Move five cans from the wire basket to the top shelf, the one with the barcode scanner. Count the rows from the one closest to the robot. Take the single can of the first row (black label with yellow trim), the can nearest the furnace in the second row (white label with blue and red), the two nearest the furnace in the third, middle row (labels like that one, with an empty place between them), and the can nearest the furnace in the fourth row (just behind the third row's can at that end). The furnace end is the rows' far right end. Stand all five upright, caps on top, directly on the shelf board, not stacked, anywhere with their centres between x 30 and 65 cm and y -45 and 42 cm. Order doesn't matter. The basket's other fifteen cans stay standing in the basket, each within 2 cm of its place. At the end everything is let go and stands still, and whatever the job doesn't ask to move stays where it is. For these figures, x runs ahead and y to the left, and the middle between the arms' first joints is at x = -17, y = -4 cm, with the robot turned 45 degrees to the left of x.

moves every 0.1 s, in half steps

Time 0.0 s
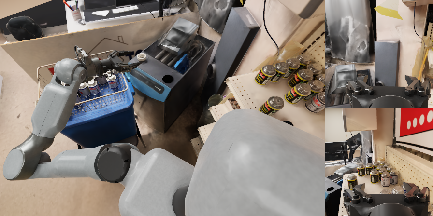C561 R674605244503527596600501496090e599628144 L472641397576528558561501420089e385651278

L494508509497498499500e500496500
L478530532493488500500e494482499
L453560560487476502500e492464498
L428594576481468503500e489448502
L399624586476460504500e490438507
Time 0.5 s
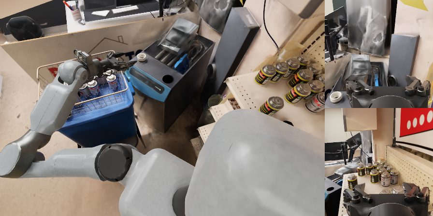C561 R674605244503527596600501496090e599628144 L460654410564534569575494434089e383643278

L370650583472452509500e491432511
L347664570471448514500e493432519
L336664549472446516500e498436523
L332654525474448519500e499442524
L345632501477456520500e501452523
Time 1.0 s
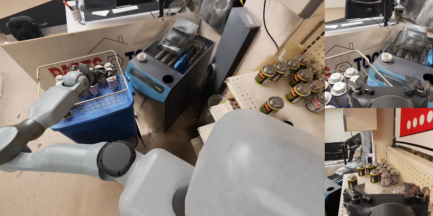C561 R674605244503527596600501496090e599628144 L421693424522557579597494478089e382628282

L376598490482468517500e503466519
L422558491489480512500e502480513
L469522497496492505500e502492506
L497506499
hold
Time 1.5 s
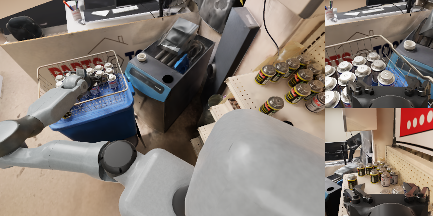C561 R674605244503527596600501496090e599628144 L407703423508563577600500490089e382624285

hold
hold
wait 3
L503522519500500500468
L508546538500500500468
L510558544500500500478
